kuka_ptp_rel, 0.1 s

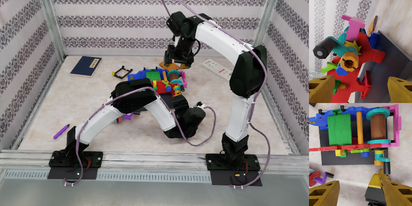R joints 37 95 101 -71 2 34, 307 -79 239, 35 21 -91, 7 -98 -20, 49. L joints -76 139 76 41 -84 52, 274 -108 65, 99 15 -3, 1 -28 -96, 59. Camera -534 -14 820, 73 2 -69, 2 -100 0

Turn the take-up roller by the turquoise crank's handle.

L: PTP_REL {A1 -0.03, A2 -0.18, A3 0.38, A4 -2.18, A5 -0.10, A6 -1.57}
L: GRIP(59.6)
